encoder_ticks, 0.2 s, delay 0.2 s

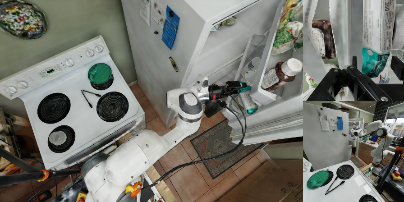R joints -30 -16 36 -117 -104 147 27, 42 -677 463, -45 -89 -1, -1 1 -100, 60. Camera 50 -181 1073, 28 -20 -94, -59 -81 0
1711,1869,2461,720,863,3722,2357,60

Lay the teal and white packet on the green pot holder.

1708,1898,2466,743,839,3712,2368,61
